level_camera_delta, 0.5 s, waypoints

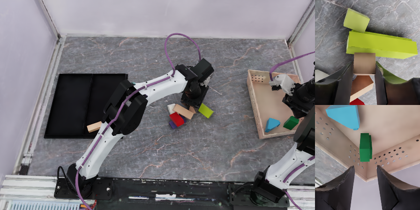R 497 837 448, -15 98 9, 48 0 88, 35. L 137 924 516, 30 93 19, 85 -17 -50, 29. Camera 955, -1 87 50, 100 1 0

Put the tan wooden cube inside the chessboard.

R500500500500500500501 L501494501501500499471
